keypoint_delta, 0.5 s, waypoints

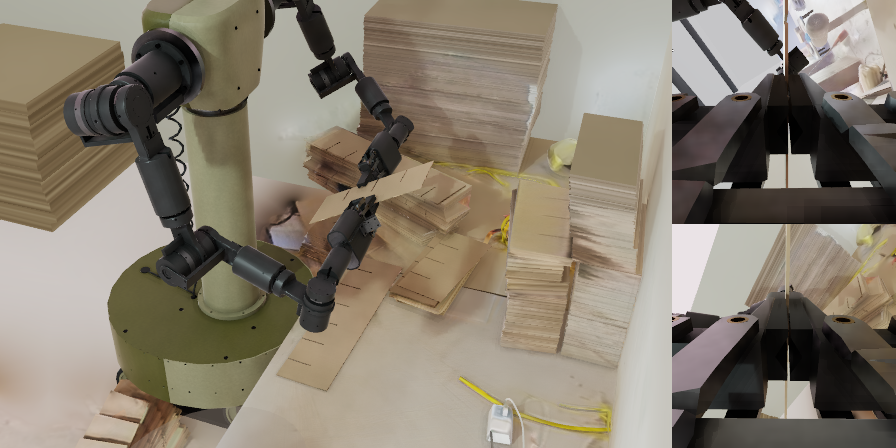R 80 993 1537, 32 2 95, 47 86 -18, 1. L 70 1026 1670, -35 0 -94, 46 87 -17, 1. Camera 1388, 0 56 83, 100 0 0

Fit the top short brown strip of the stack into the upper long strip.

R500500498502505500498497501 L505500516517529494486470506
